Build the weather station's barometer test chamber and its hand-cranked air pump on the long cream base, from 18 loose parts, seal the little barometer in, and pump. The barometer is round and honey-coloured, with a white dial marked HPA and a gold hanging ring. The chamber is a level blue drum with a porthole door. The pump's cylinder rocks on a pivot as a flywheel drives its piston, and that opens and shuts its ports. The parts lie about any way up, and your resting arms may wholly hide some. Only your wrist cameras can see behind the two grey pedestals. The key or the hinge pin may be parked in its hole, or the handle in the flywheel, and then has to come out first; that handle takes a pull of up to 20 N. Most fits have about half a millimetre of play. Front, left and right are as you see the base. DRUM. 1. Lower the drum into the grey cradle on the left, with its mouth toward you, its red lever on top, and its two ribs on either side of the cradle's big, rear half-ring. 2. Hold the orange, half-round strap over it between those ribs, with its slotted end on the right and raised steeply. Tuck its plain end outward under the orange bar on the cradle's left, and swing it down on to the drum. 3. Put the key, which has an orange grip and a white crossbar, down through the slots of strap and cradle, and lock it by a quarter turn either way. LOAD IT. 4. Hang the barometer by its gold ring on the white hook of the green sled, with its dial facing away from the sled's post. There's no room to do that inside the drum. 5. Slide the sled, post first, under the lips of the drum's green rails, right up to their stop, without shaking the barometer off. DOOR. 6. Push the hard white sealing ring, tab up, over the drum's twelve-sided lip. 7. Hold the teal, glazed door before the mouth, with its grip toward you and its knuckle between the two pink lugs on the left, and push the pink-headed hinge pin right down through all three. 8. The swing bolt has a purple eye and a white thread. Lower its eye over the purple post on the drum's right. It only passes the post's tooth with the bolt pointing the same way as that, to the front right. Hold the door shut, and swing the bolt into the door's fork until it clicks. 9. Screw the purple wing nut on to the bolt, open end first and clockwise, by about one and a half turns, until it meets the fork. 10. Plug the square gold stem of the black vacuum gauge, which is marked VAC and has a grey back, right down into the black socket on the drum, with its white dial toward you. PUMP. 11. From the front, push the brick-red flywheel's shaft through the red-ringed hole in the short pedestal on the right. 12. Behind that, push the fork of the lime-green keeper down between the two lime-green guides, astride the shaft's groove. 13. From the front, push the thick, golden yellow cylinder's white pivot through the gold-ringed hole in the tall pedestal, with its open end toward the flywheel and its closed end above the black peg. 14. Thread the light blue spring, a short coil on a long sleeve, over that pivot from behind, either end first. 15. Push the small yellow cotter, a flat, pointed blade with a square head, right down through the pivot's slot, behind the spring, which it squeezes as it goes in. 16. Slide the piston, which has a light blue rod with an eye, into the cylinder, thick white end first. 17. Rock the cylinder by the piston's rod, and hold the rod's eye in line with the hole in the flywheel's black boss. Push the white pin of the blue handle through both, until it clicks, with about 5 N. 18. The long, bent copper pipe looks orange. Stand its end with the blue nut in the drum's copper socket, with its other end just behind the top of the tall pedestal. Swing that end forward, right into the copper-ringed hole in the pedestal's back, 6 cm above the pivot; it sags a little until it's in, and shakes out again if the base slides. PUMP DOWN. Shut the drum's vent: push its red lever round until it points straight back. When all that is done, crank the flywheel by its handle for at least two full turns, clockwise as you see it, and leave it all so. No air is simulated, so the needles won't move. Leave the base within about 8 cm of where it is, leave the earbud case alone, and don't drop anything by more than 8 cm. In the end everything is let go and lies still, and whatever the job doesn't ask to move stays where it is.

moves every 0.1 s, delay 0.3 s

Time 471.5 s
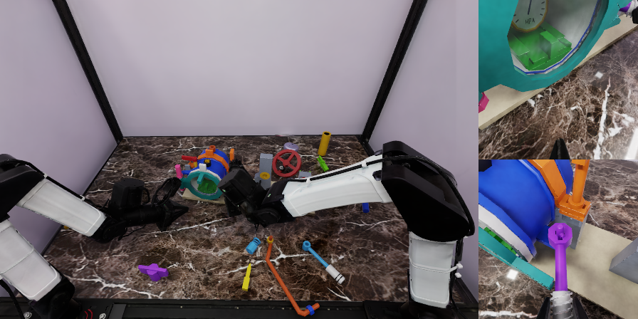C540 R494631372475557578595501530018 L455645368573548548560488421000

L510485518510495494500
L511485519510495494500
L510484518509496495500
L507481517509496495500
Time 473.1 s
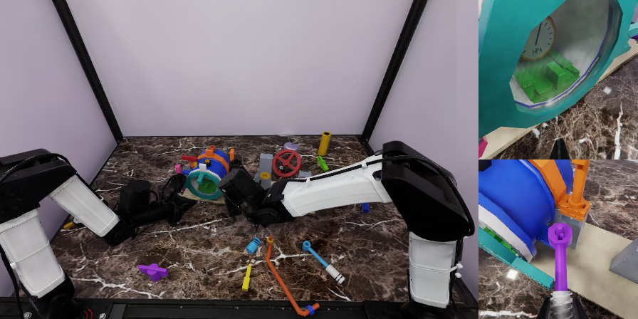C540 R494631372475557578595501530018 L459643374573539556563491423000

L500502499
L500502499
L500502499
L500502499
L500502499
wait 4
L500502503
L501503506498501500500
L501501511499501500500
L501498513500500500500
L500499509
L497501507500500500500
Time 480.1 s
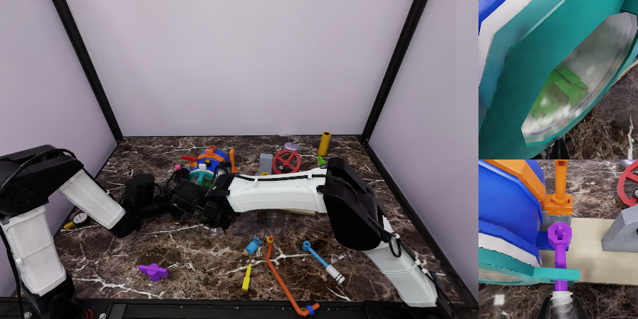C540 R487631371513557581599500484018 L461642379575537555561492422000

R491496501500502507490 L497496506501496500500
R492496501500501507490 L497496506502497500500
R492496501500501507490 L496496507502496500500
R492496501500501507490 L496496506502496500500
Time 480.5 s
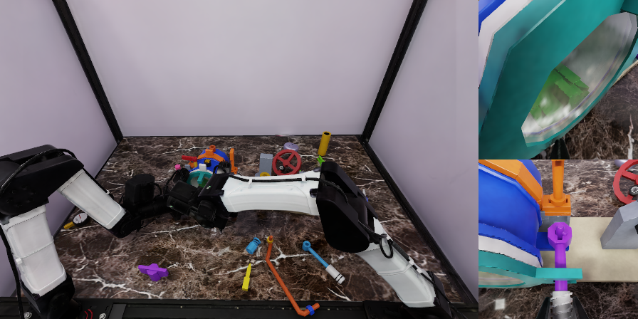C540 R487631371515556581598500481018 L461642379575537555561492422000

R492496501500501507490 L496496506501496500500
R492496501500501507490 L496496506501496500500
R492496501500501507490 L497496506501496500500
R492496501500500507490 L496496506502496500500
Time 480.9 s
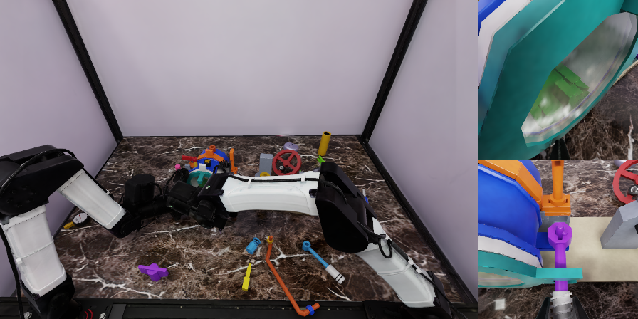C540 R487631371515556581598500481018 L461642379575537555561492422000

R492496501500500506490 L496496507502496500500
R493496501500500506490 L496496506502496500500
R493496501500500506490 L496496506502496500500
R493496501500500505490 L496496506501496500500
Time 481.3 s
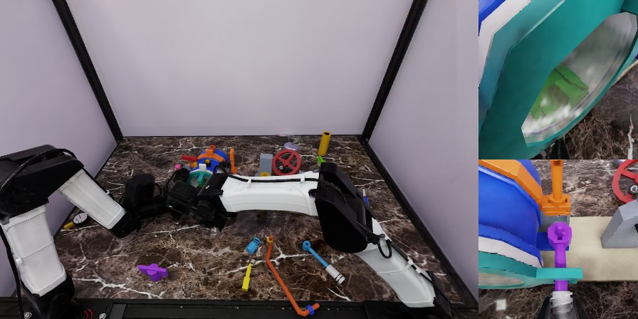C540 R486631371516557581598501481018 L461642379575537555561492422000

R493496501500499505490 L496496507502496500500
R494496501500499504490 L496496506502496500500
R494496501500499504490 L497496506502497500500
R495496501501499503490 L496496506502496500500
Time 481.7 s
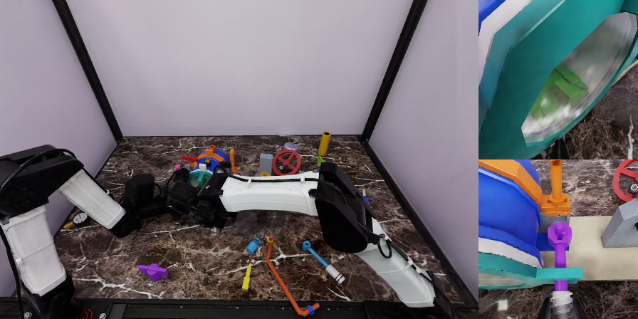C540 R486631371515557581598503480018 L461642379575537555561492422000

R495496501501499503490 L497496506502496500500
R495496501500499503490 L496496506501496500500
R495496501500499503490 L496496506502497500500
R496496501500499503490 L496496507502496500500
R496496501 L497496507502496500500
R496497501 L497496506501496500500
R496497500 L497496506502497500500
R496497501 L496496506502496500500
R496497501 L496496506502496500500
R496497501 L496496507502496500500
R496497500 L496496507502496500500
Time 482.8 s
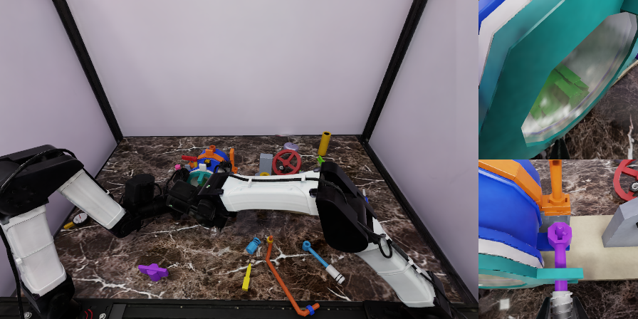C540 R486631371515557581598503480018 L461642379575537555561492422000

R496497500 L497496506502496500500
R497497500 L496496506502496500500
R497498500 L496496507502496500500
R497498500 L496496507502496500500
R497498500 L496496506501496500500
R497498500 L496496506501496500500
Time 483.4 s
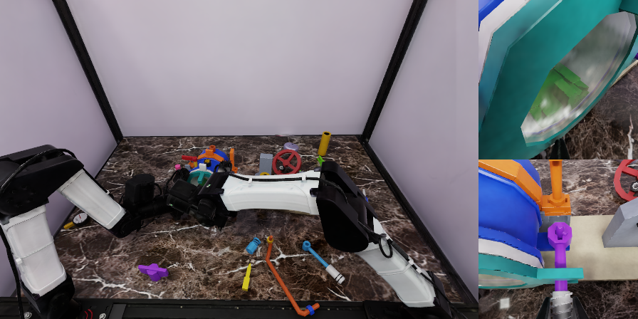C540 R486631371514558581598503480018 L461642379575537555561492421000

R497498500 L496496506501496500500
R498499500 L496496507501496500500
R499500500500500500490 L496496507501496500500
R499500500500500500526 L496496506501496500500
R499500500500500500526 L496496507502496500500
R500500500500500500523 L496496506501496500500
R509498501502502495500 L496496506501496500500
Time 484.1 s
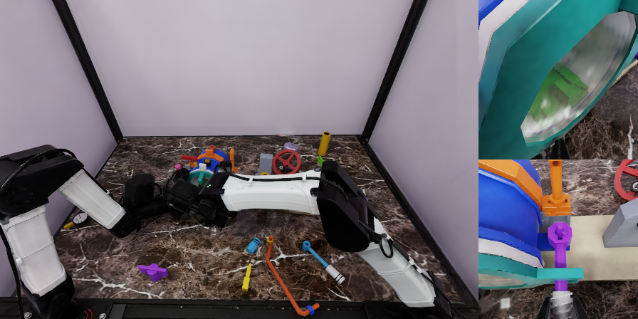C540 R486631371514558581598504480019 L461642379575537555561492421000

R511497501502502494500 L496496507501496500500
R511497501502502494500 L496496506502496500500
R511498501502502494500 L496496507502496500500
R512495497502502493500 L496496507501496500500
